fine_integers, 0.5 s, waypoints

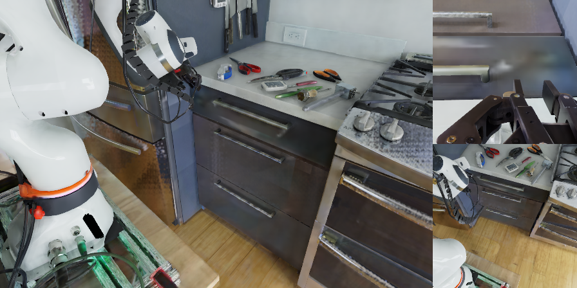R 573 269 -13, 57 10 -81, -9 99 6, 29. Camera -63 -514 412, 56 59 -57, 72 -70 -2
57294,26853,-1316,-952,25219,1155,2930

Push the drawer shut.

done
